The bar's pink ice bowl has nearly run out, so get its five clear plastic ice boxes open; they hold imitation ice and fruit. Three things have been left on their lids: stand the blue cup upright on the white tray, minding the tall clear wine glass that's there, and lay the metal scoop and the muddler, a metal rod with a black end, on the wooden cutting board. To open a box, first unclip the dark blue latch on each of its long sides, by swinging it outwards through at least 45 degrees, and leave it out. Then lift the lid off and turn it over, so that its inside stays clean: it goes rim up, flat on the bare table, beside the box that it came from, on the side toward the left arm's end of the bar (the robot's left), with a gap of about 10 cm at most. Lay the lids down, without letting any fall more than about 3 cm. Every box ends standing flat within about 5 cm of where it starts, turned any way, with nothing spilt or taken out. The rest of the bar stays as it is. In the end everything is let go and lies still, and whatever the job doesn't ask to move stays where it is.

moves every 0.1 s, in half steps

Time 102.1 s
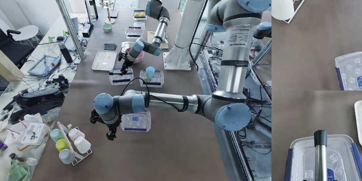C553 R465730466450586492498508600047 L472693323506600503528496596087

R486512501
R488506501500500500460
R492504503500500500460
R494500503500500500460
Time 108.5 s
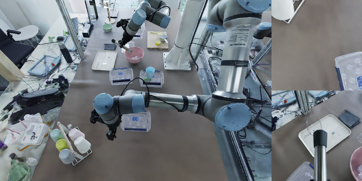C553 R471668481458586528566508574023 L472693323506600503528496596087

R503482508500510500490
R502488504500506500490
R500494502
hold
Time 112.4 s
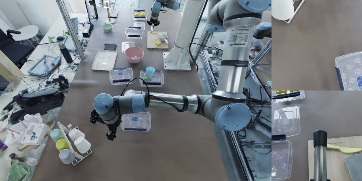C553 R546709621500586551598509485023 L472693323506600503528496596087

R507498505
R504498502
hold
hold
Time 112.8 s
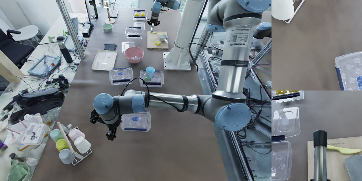C553 R547709622500586551599509485023 L472693323506600503528496596087

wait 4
R498508500
R498514500
R498526500
R500536500
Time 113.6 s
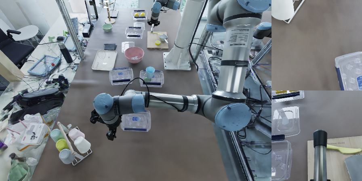C553 R547710621500586551599509485023 L472693323506600503528496596087

R500542500
R500544500
R500546500
R500546500
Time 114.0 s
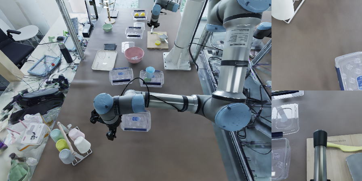C553 R547715621500586551599509485023 L472693323506600503528496596087

R500548500
R500548500
R500548500
R500548500
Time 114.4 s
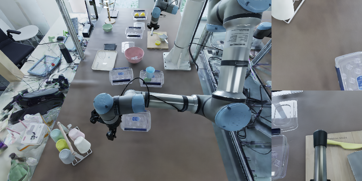C553 R547720621500586551599509485023 L472693323506600503528496596087

R500548500
R500548500
R500548500
R500548502
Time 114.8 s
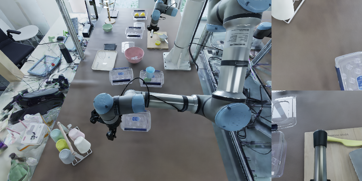C553 R547726621500586551599509485023 L472693323506600503528496596087

R500548502
R500548502
R500548500
R500548500
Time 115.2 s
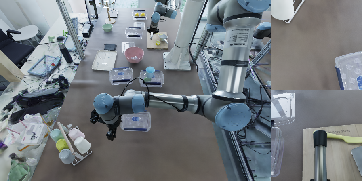C553 R547731621500586551599509485023 L472693323506600503528496596087

R500548500
R500548500
R500548500
R500548502
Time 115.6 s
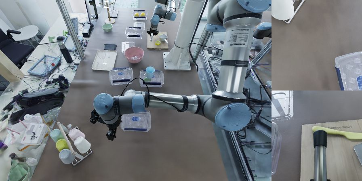C553 R547737621500586551599509485023 L472693323506600503528496596087

R500548502
R500546502
R500542502
R500538502
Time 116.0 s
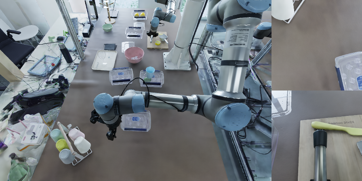C553 R547742621500586551599509485023 L472693323506600503528496596087

R500530502
R500522502
R500514502500502500520
R500508502500502500520
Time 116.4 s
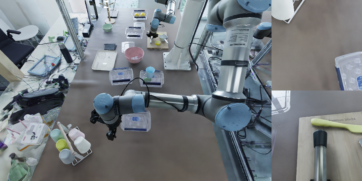C553 R547745621500586551599509485023 L472693323506600503528496596087

R500506500500502500520
R500504500500500500520
R500502500500500500512
hold
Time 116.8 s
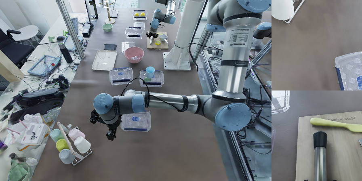C553 R547746621500586551598509485043 L472693323506600503528496596087

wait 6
R500492500
R500486500
R500474500
R500466500
R498458500
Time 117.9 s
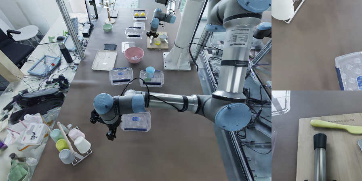C553 R547743621500586551599508485043 L472693323506600503528496596087

R498464502
R498462502500500500540
R498460500500500500540
R498456500500500500540
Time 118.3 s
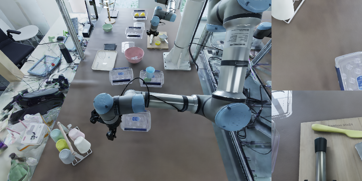C553 R547739621500586551599509485051 L472693323506600503528496596087

R498452500500500500540
R500450500500502500530
R500450500500502500514
R500450500500502500505
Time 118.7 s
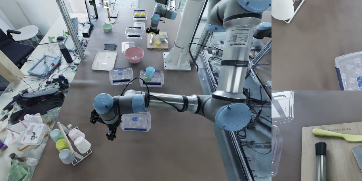C553 R547733621500586551599509485085 L472693323506600503528496596087

R498448500500500500505
R498448498
R498448498
R498448498
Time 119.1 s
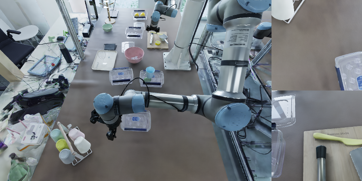C553 R547727621500586551599509485088 L472693323506600503528496596087

R500460500
R500466500
R500472500
R498478500
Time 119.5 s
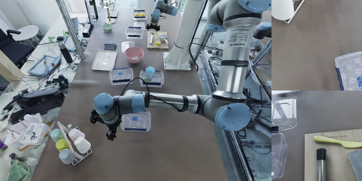C553 R547723621500586551599509485088 L472693323506600503528496596087

R498482500
R498488500
R500492500
R500494498
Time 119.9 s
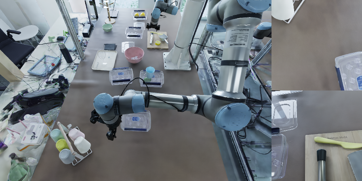C553 R547721621500586551599509485088 L472693323506600503528496596087

R500496498
hold
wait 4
L497502508500504500500
L489510533500514502500
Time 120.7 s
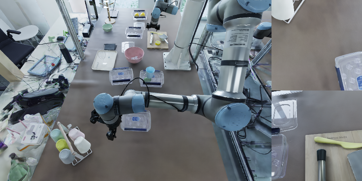C553 R547721621500586551599509485088 L472693323506600503528496596087

L480522573503530506500
L471536622505550510500
L469550676509570513500
L476562728514588517500
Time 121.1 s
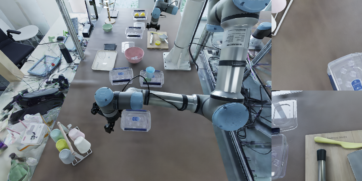C553 R547721621500586551599509485088 L468697336503600504546495589087

L496570778520604518500
L504556727518584514500
L531556756524592514500
L564554783530600513500
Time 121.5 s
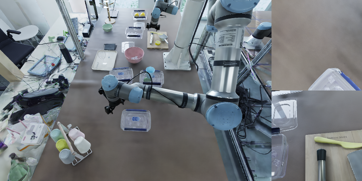C553 R547721621500586551599509485088 L467703363499600510573494568087

L561542729525580511500
L594538761531592511500
L577526691525568507500
L612522723533580509500
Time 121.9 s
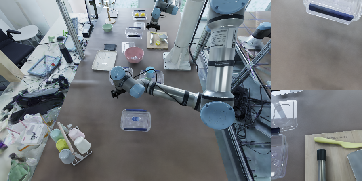C553 R547721621500586551599509485088 L477709396501597523594492532087

L651514743539590508500
L630508697533572507500
L661498708539580506500
L681488702543580503500
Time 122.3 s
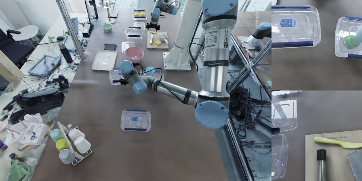C553 R547721621500586551599509485088 L491711419506594534600492502087

L647488655534564502500
L661480650536564502500
L657474632536560502500
L649472615534554500500
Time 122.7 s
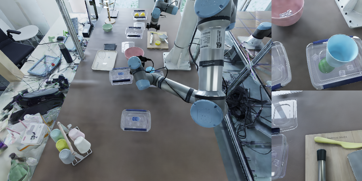C553 R547721621500586551599509485088 L512709441518587546595496470087

L622474589528544501500
L585480557518530500500
L552488533510518499500
L528494517506508499500
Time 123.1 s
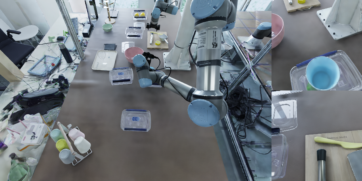C553 R547721621500586551599509485088 L524706450525582551590499456087

L513496509
L506498503
L504498502
hold
